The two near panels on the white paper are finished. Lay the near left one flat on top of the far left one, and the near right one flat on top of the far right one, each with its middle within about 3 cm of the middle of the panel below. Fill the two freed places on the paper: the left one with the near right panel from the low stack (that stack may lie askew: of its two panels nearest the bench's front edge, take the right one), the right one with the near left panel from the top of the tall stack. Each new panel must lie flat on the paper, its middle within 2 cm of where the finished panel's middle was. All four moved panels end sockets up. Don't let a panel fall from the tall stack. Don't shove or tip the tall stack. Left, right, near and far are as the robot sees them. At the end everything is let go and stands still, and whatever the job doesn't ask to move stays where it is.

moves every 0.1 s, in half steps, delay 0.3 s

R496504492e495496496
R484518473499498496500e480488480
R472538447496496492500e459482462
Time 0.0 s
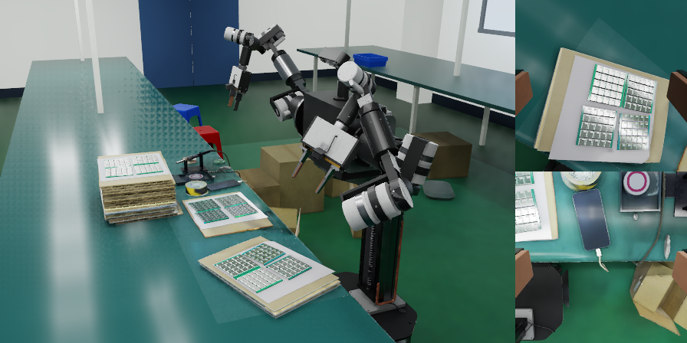C520 R471630813475596492467499594074e504570900 L531627580448583480425467558074e578615529

R463560425496496488500e438478441
R459584407497496486500e420478422
R462608393495494483500e404488406
R471628385494490481500e393504395
R485644382492490480500e388522387
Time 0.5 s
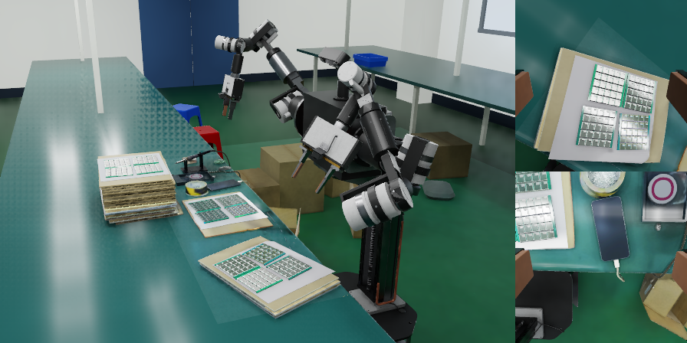C520 R463642796482598488464505593074e491568887 L531627580448583480425467558074e578615529

R504654384490490480500e390540386
R524656392491488478500e397558386
R542650402491490478500e407570392
R552634415490490480500e423574406
R554612432489492483500e442570424
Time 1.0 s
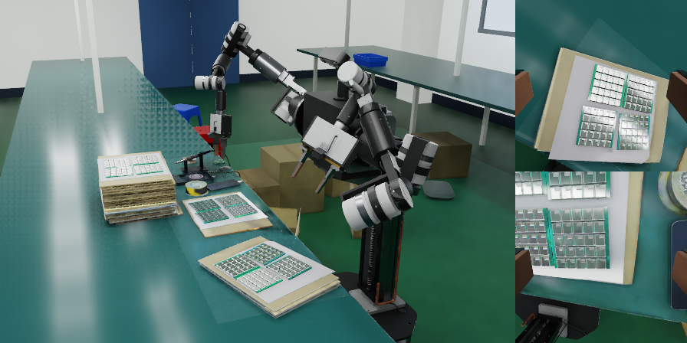C520 R461679764501597478457521588074e465574860 L531627580448583480425467558074e578615529

R545582452492494487500e461556443
R529548474497496490500e478534467
R512518491e492514487
R502504501
hold
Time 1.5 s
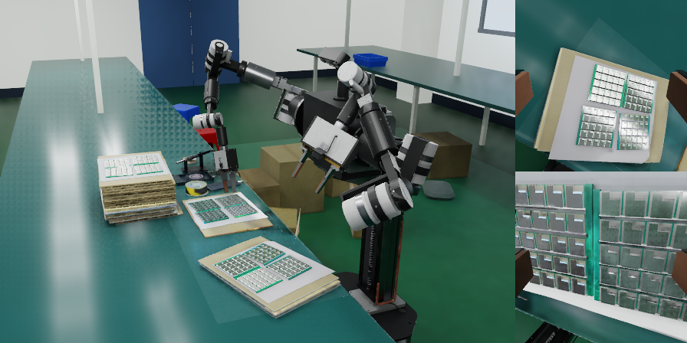C520 R472704748516594470455533583074e450588842 L531627580448583480425467558074e578615529

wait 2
L490502509501502498500e492500504
L466508535504508495500e470498513
L437520569510514491500e443498528
L412534602514520484500e416500544
L395550636516524480500e395502562
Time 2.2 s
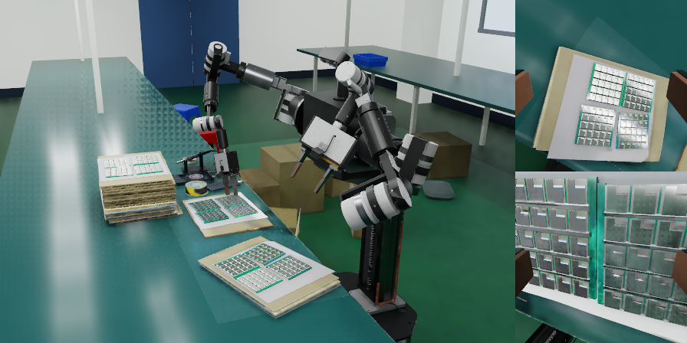C520 R472705748517594470456534583074e449589840 L528628583449584483426467559074e573615532

L387570665516526478500e381506582
L384590690517528476500e374516601
L391608712515526476500e373526622
L407626728514524478500e379534639
L428640735513522481500e392542650
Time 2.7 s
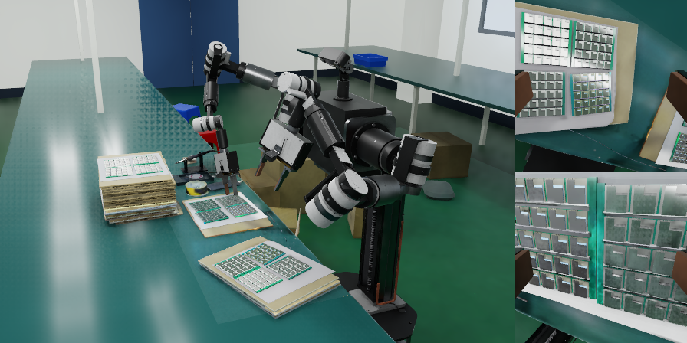C520 R472705748517594470456534583074e449589840 L499644622463593507435469570074e548617550

L449650735510520484500e410548661
L471650728508520490500e428550663
L491642714506520494500e448550660
L507628692506518496500e465546649
L517610666504516499500e481540634
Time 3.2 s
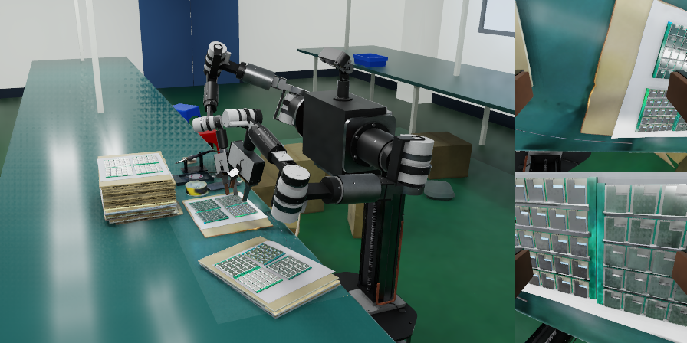C520 R472705748517594470456534583074e449589840 L480681684480595524445469578074e522627588

L522588633504512501500e492532610
L520562599501510503500e499522580
L514534556501506503500e499514549
L505512521e501506515
L501502503
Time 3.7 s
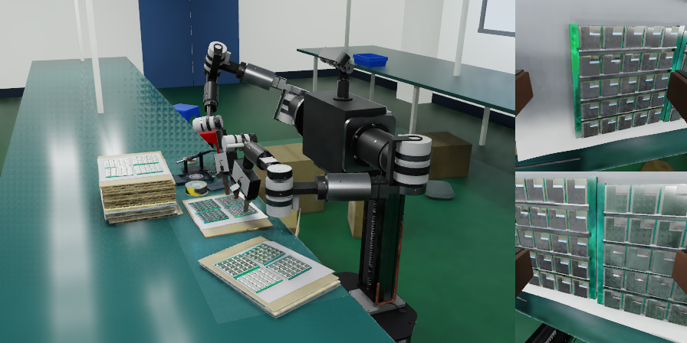C520 R472705748517594470456534583074e449589840 L483706723484594530455466583074e516636617

hold
hold
hold
R500500500500500500460 L500502500500500500460
R501500498500500500460 L500504500500500500460
R501500498500500500468 L502506501500500500469
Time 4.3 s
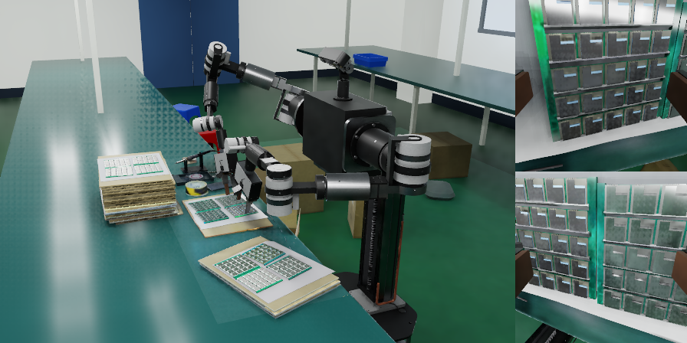C520 R472705748517594470456534583074e449589840 L484708727484594531457465583074e516638623

R500500500500502500483 L502506501500500500483
R500500500500502500493 L500506500500500500493
L501504498
L503504499
L502506501
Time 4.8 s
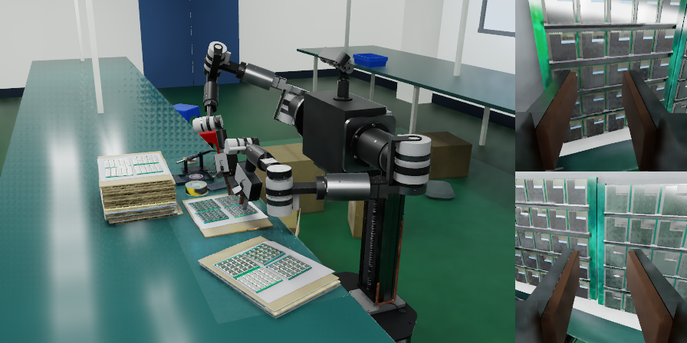C520 R472705748517594470456534583024e449589840 L484709728484594531457465583024e516638623

L500506500e499490502
L500506500e499488502
L501504498
L502504501
L500504500
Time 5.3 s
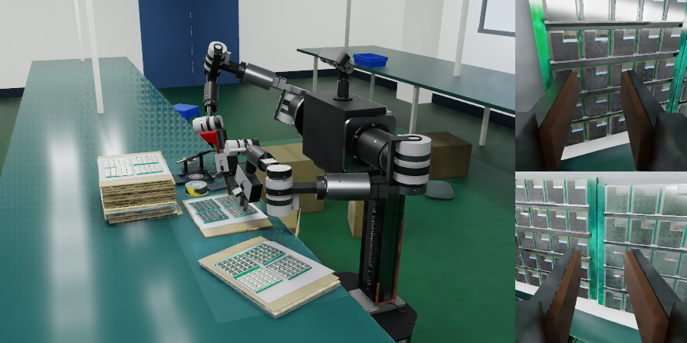C520 R472705748516594470456534583022e449589840 L485711727484594531457465583023e516638623

L500506500
L500504500
L500502500
L500504500
L500504500
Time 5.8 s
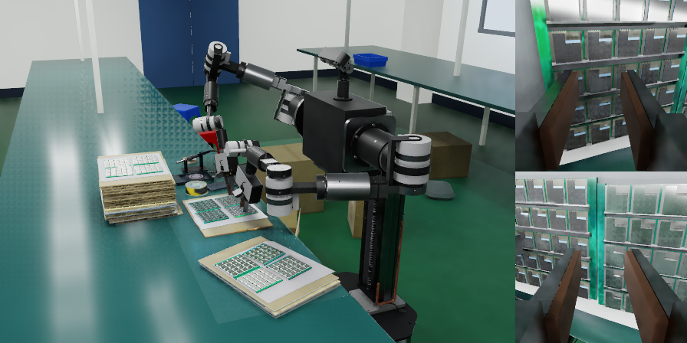C520 R472705748516594470456534583022e449589840 L485712727484594531457465583023e516638623

L500504500
hold
L500502500e499490502
L500504500e499490502
hold
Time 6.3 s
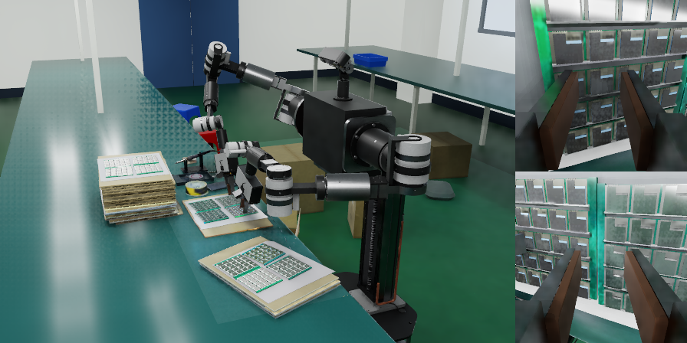C520 R472705748516594470456534583022e449589840 L485713727484594531457465583023e516638623

L500502500
L500504500
hold
L500500500
hold
hold
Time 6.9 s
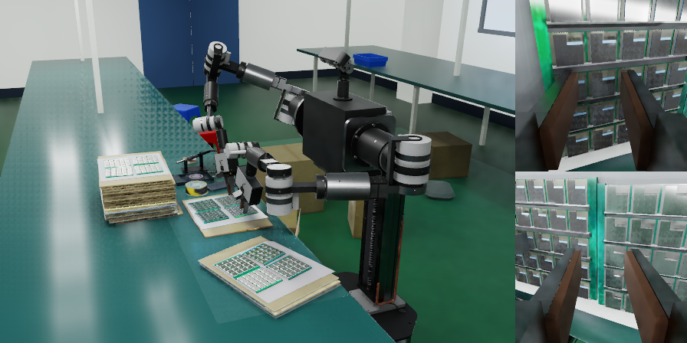C520 R472705748516594470456534583022e449589840 L485714728484594531457465583023e516637623

L501496498
L501494498
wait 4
L500502500
L500504500
L504504495
L507502488
L507500486
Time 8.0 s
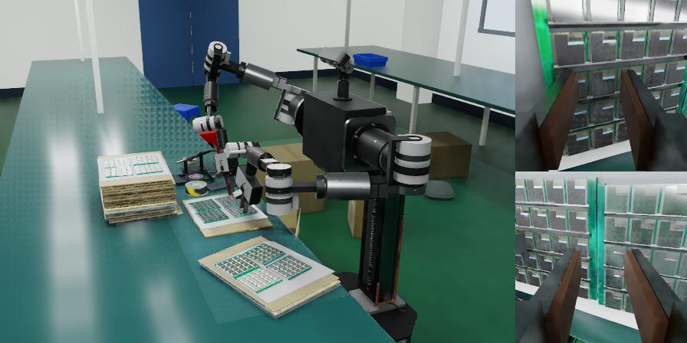C520 R472705748516594470456534583022e449589840 L485713727484594531457465583023e515637622

L507500486
L505500485
L505500487
L503500492
L501496496
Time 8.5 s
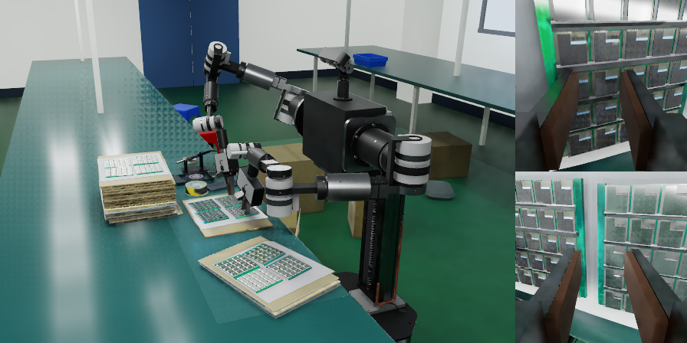C520 R472705748516594470456534583022e449589840 L487713724484594531457465583022e515637619

L501490496
L508482484
L514476473
L508486484
L501496496
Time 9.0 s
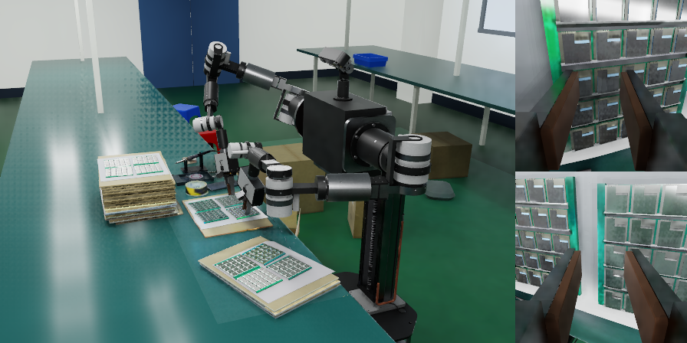C520 R472705748516594470456534583022e449589840 L488712722484594530457465583022e515636617

hold
hold
R505506491 L500502500
R512512483 L500504500
R516514480 L501506498
R516514480 L501506498
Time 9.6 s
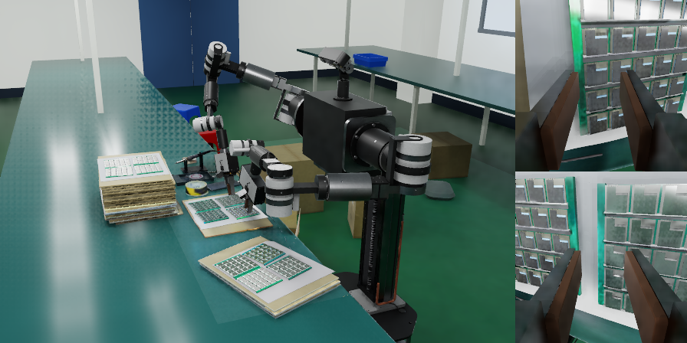C520 R473705747516594470456534583022e449589840 L489709719484594531457465583022e516634614

R511510487
R510510489 L500504500
R512512485 L500504500
R512512483 L500504500
R512512485 L500504500
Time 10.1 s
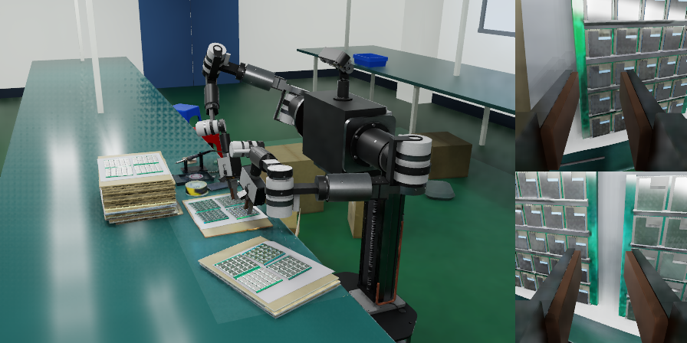C520 R476709742516594470456534583022e448590832 L489710719484594531457465583022e516635613

R511510487 L500504500
R507506492
R501508496 L500506500
R501510498 L500510500
R500510500 L500510500
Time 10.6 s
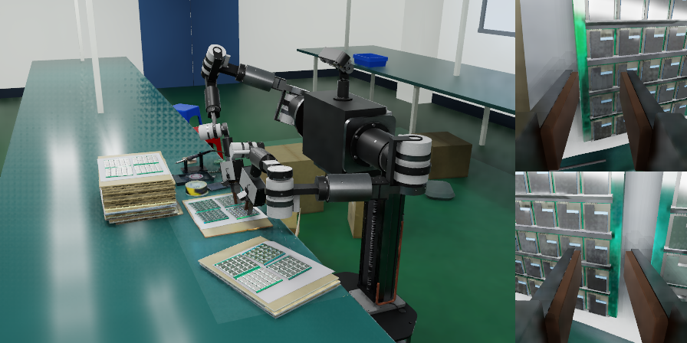C520 R479711739516594470456534583022e448590827 L489711719484594531457465583022e516635613

R500510500 L500510500
R500508500 L500508500
R500506500 L500506500
R500504500 L500504500
R500504500 L500504500
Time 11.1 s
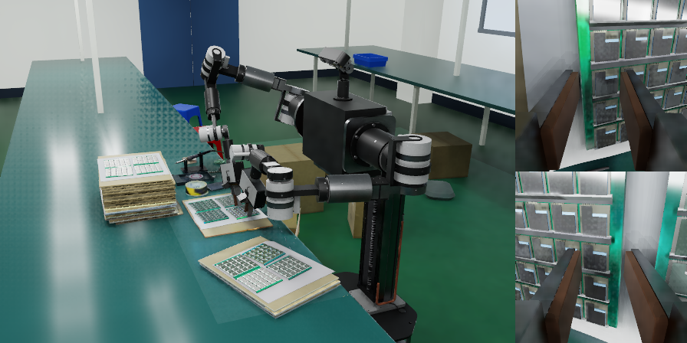C520 R479714739516594470456534583022e447591825 L489713719484594531457465583022e516637614

R501502496 L499502502
R502500494 L498502506
R502500494 L498500506
R501500496 L499500504
R503500497 L499500504
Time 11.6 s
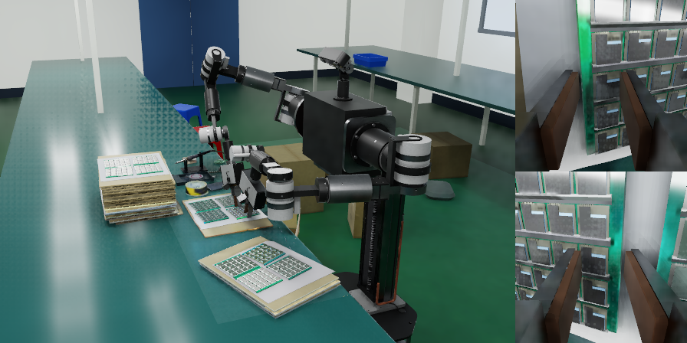C520 R479714738516594470456534583022e447592824 L489714720484594530457465583022e516637614

R503500497 L499500504
R501498496 L499498504
R501494496 L499494504
R501482496 L499482502e499480502
R501470496 L499472502e497472501
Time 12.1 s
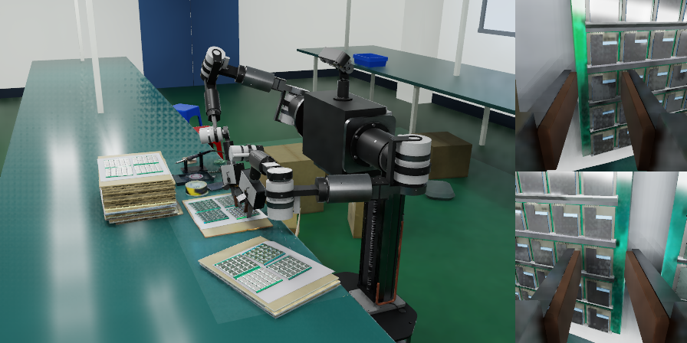C520 R480715738516594471456533583023e447591824 L489714720484594530457466583024e516636615

R499480496 L499482502
R499494496 L499494502
hold
hold
hold
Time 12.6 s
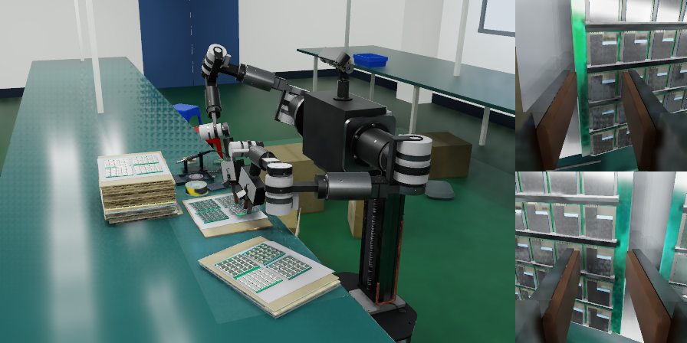C520 R480711738516594471456533583024e448590825 L489711720484594530457466583024e515633615

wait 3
R490498492 L488498498
R481496489 L477496494
R477496487 L475496493
R475496487 L474496490
R475496487498502499500 L474496490
R477496487 L473496492
R484496490 L482498496
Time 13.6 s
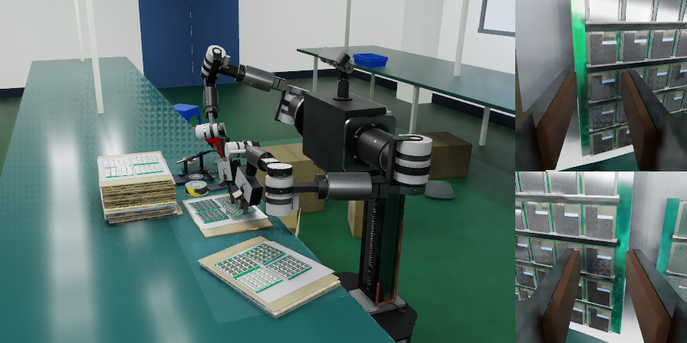C520 R475710736516594471456533583024e447591826 L484710718484594530457466584024e515634614

R484496490 L482498496
R479496488 L477496492500502500500
R477496487 L474496490
R475496487500502500500 L473496492
R475496487 L473496492
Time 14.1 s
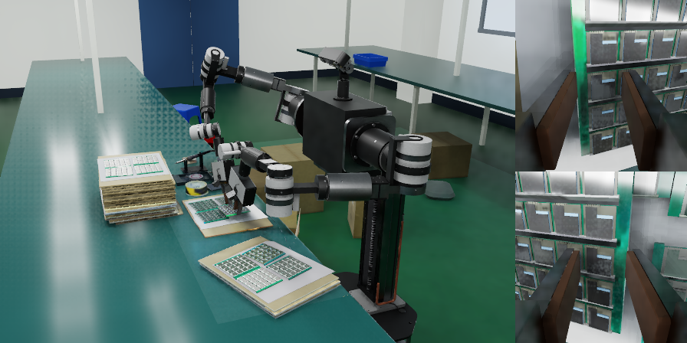C520 R469710734516594471457534584024e447594827 L478709716484594530457466584024e516634613

R477496487 L476498491
R484498490 L483498494
R484498490 L482498496500502500500
R479498488498502499500 L477498494
R477498487 L473498492
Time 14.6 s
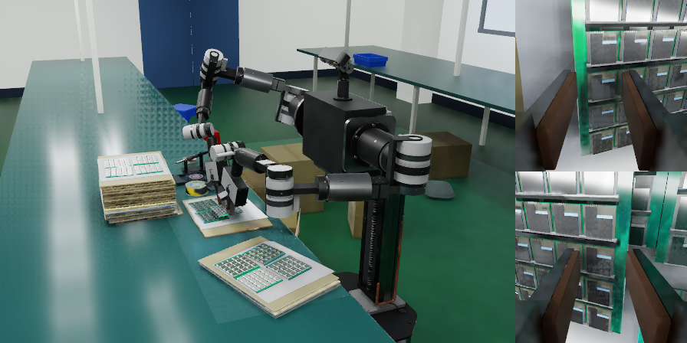C520 R463709731516594471457533584024e446596826 L471709713484594530457466584024e516635613

R476498489 L473498492
R477498487 L475498493
R477498487 L476498491502502501500
R484498490 L483498494e500490500
R486502491 L486504497e499492504
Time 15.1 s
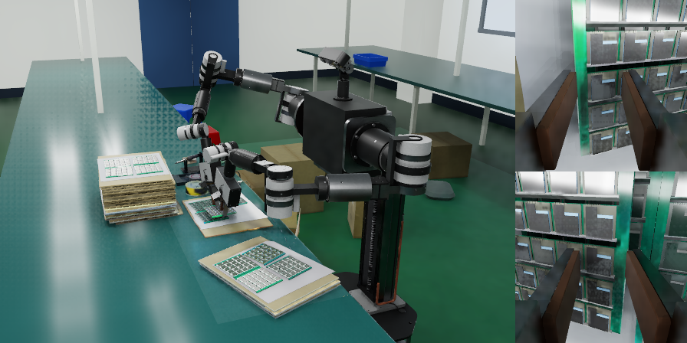C520 R456709729515594470458534584024e445598826 L464708711484594530458466584024e516635614

R486508491498502499500 L482508496
R486510491 L484510496
R488508493 L486508497
R491504495 L490506498
R498506495 L496508501
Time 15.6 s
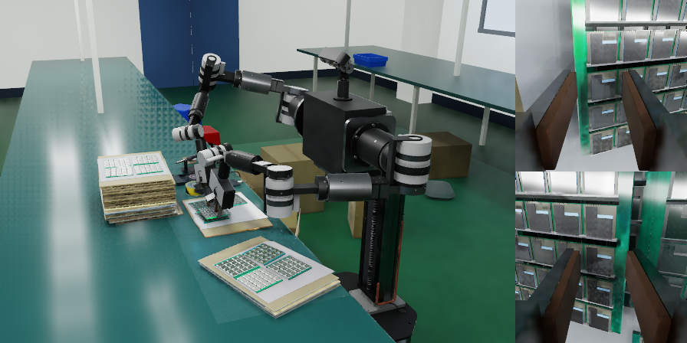C520 R452710727515594470459534585024e444601825 L460709709484594530459466585024e516635614

R501510496 L500512500
R501508498 L502508501
R501504498 L499504502
R501504496 L499504502
R499502502 L503502499
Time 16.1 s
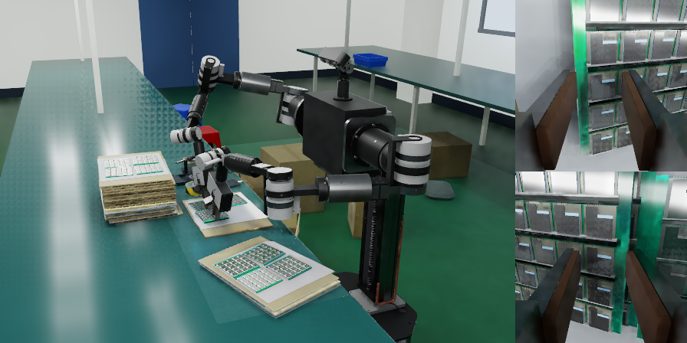C520 R450712726515594469459534585024e444603825 L459712708484594530459466585024e516637615

R498500506 L504500495
R499500504 L503500497
R499484502 L501484498e498478499
R499466502 L501466498e498468499
R497476501 L499476497
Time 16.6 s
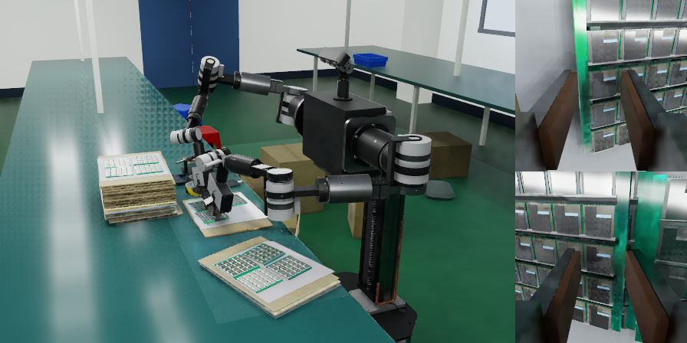C520 R450712727515594469459535584023e444603825 L459712708484594531459465584023e516637614

R498494499 L498494499
hold
hold
hold
R504502518502500501500e503492510
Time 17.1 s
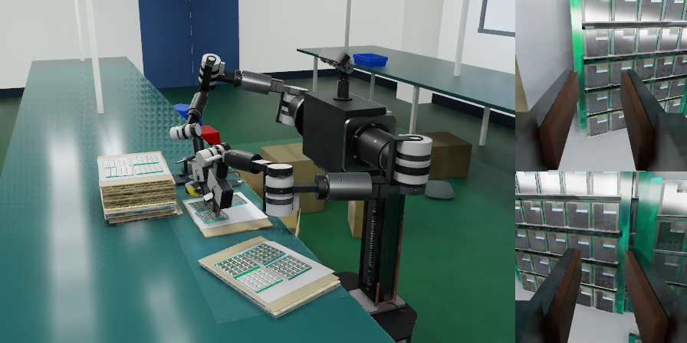C520 R450708727516594469459535584022e444600827 L459708708484594531459465584023e516633613

R515506565507498505500e508476537
R532510616510498508500e515458569
R550510644511498506500e525450590
R561508648509498503500e530452594
R563504625506498502500e530462581
R544500578e521476552
R517498530e508492520
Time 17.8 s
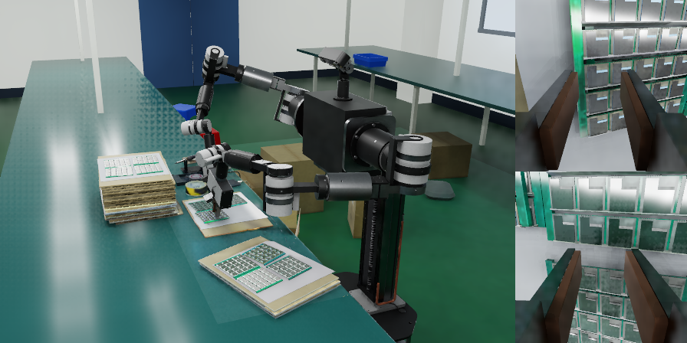C520 R461711756512596477456526586022e448592841 L459708708484594531459465584023e516633613

R502500505
hold
hold
hold
L509500522e499498515
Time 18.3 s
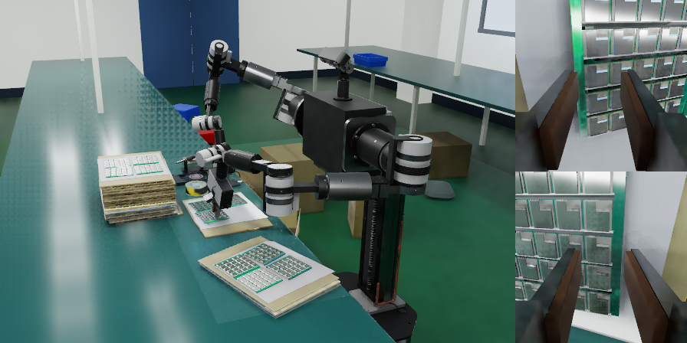C520 R466711766512597478455525586022e452588851 L459708708484594531459465584023e516633614

L533502574503498503500e498496542
L561506626508498507500e498492565
L585508648511498506500e501490579
L588508632511498504500e503490573
L562504586508500501500e504492548
L526502533e501496520
L506500506
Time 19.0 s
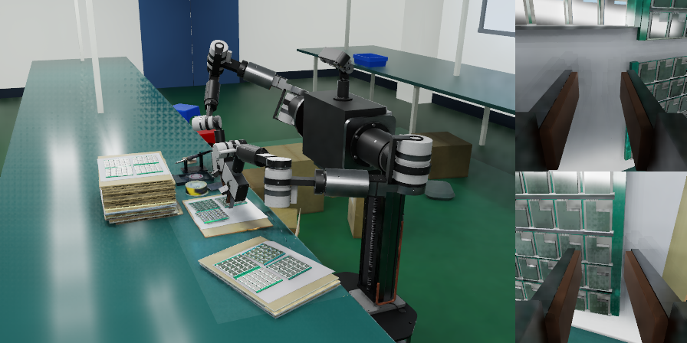C520 R466711766512597478455525586022e452588851 L473709734480591537458458581023e515632626

hold
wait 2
R499508502502498501500 L500510500
R497516501 L499522502499498502500
R497516501 L500518500
R499512502 L500512500
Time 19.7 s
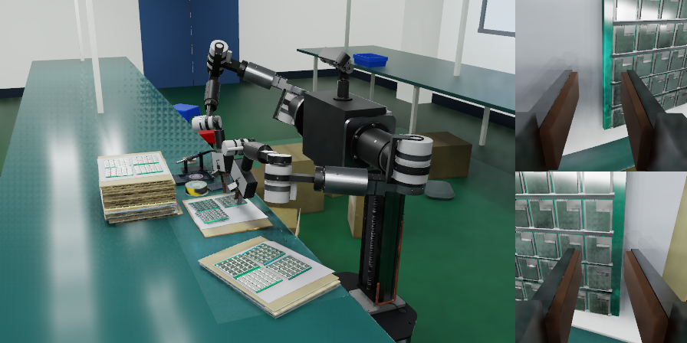C520 R466711766512597478455525586022e452588850 L479710742480590539459456580023e516631632

R500508500 L500508500
R500506500 L500506500
R500504500 L500504500
hold
R505502493
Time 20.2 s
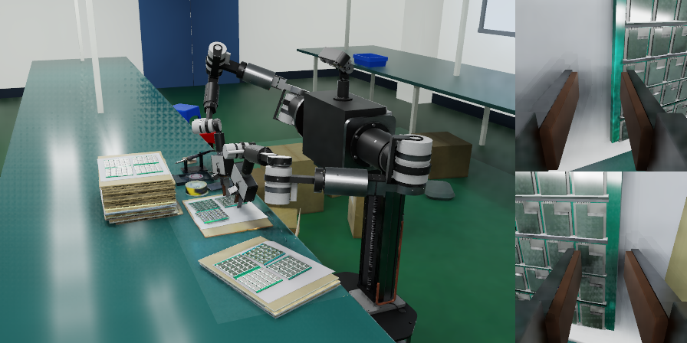C520 R466714766512597478455524586022e451590849 L478714742479590538458456580023e516633633

R507502486
R510500484
R508500484
R507500486
R507500488
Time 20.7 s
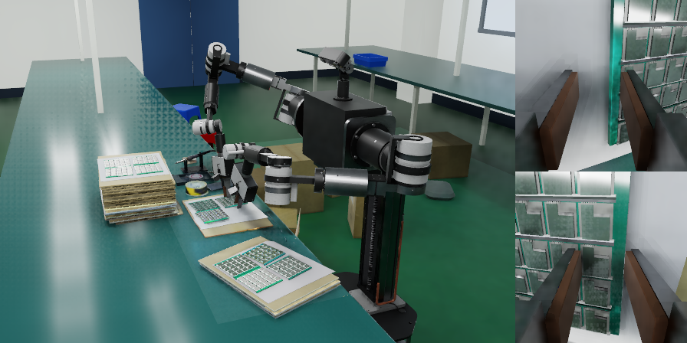C520 R467715764512597479455524586022e450590846 L478714742479590538458456580023e516633633

R506500489
R506500489
R505500491
R505500493
R501500496 L500502500
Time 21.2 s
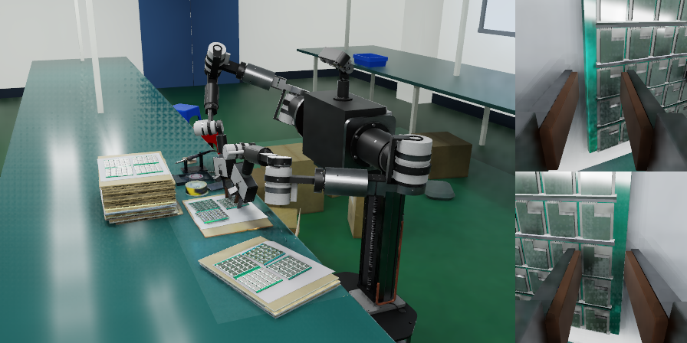C520 R469715761512597479455524586022e450589842 L478714742479590538458456580023e516633633

R501500496 L499502502
R501498496 L499496502
R501494496 L499494502
R501482496 L499482504
R501472496 L499472502
R501482496 L499480502
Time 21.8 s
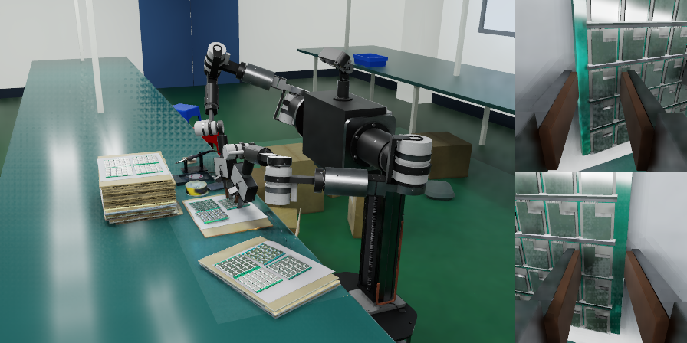C520 R469714760511597479455524586023e450588841 L478714742479590538458457580023e516633633

R501494498 L497494501
hold
hold
hold
hold
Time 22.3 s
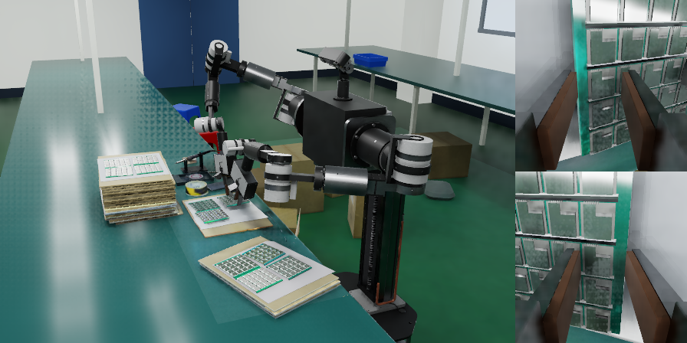C520 R469711760511597479455524586023e450587842 L478710742479590538458457580024e516631633

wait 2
R489498494 L487496500
R477496492 L477494498504500501500
R475496493 L474496497
R475496493 L472496496
R475496493 L472496496504500501500
R475496493500502500500 L474496497
R485496495 L484496498
R485496495 L484496498502502501500
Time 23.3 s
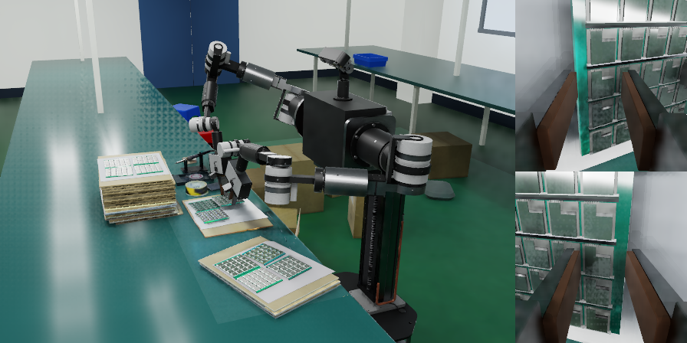C520 R463710759511597479455524586023e450589843 L472710741479589540459455579024e516633632

R479496493 L475496497
R475498493 L472496496504500501500
R475498493499502497500 L474496497
R475496493 L474496497504500501500
R475496493 L474496497
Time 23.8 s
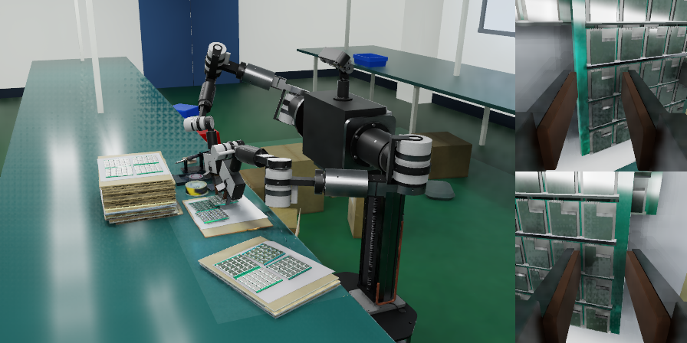C520 R457710758511597479455523586023e449590844 L466709740478588542460453579024e516635632

R485498495 L484496498
R485498495 L483496500502502501500
R479498493 L475498497
R476498491500502500500 L474498497504500501500
R475498493 L474496497
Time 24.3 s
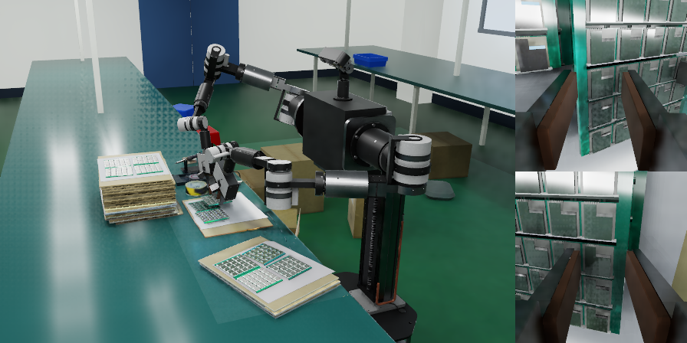C520 R451709757512597479456524587023e449593844 L459708739477587544462451578024e516637632

R475498493 L474496497504500499500e501498504
R477498494 L474498497
R486498493 L482498496
R489504494 L487504500502500501500
R485508495 L483508500
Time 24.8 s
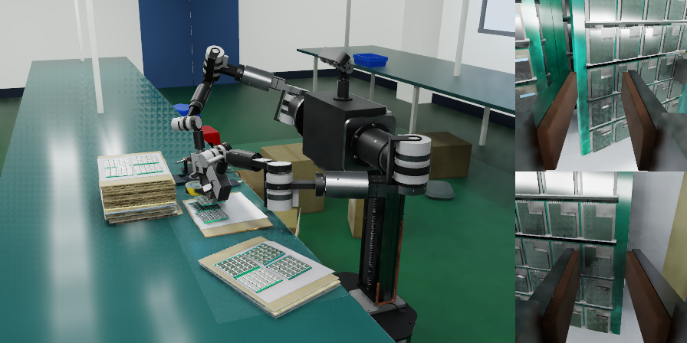C520 R444709756511597479457524587024e448594844 L452708737477586546462449577024e516638633

R485508495498502499500 L483508500502502501500
R487508495 L487506500
R491506497 L490506498
R497508497 L494508500
R501510496 L497510501
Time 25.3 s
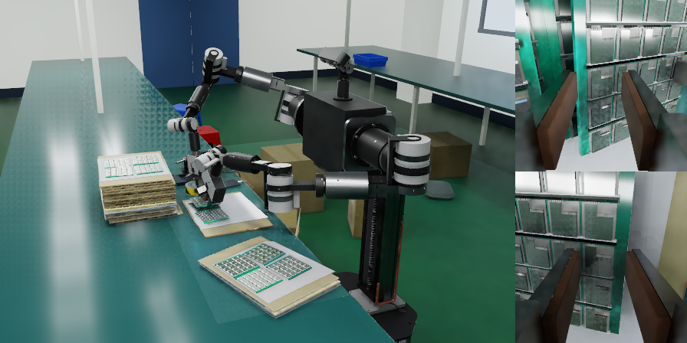C520 R440710755511597479458524588024e447596843 L448709737477585547463448577024e517640634

R501506496 L499504502e501510498
R501504498 L501502503e501512496
R503506499 L501504503
R499504502 L501502498
R499500504 L502500494
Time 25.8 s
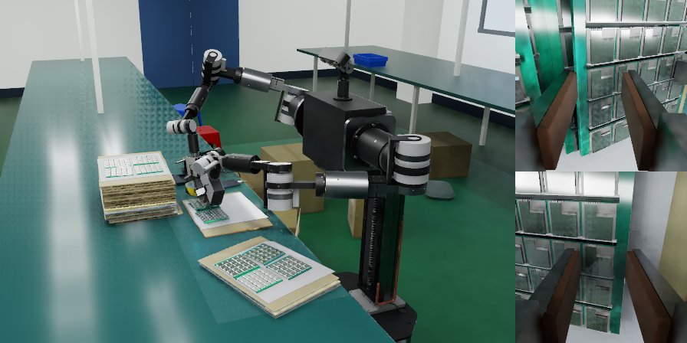C520 R439712755511597479458524588024e446598843 L447711736477585547464448577024e517639635

R499500504 L502498494
R499482504 L501482496
R499466502 L501466498
R498476499 L500476500
R498494499 L500492500
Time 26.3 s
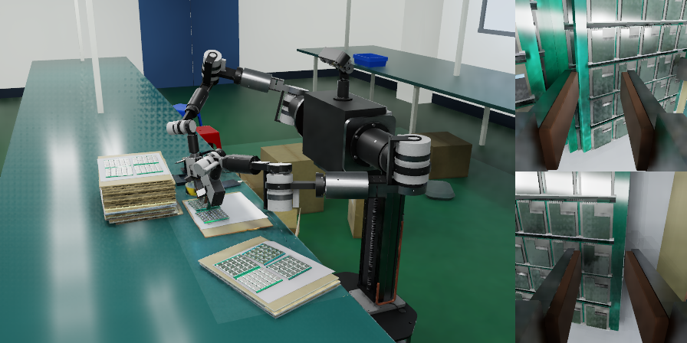C520 R439712755512597478458525587023e446598843 L448711736477585547464447577023e516639634

hold
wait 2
R518466475499498502500 L518468475500496500500
R535434449497496501500 L537436450498494499500
R545430435496494499500 L545430433496494499500
R549436430496492499500 L550434431496494499500
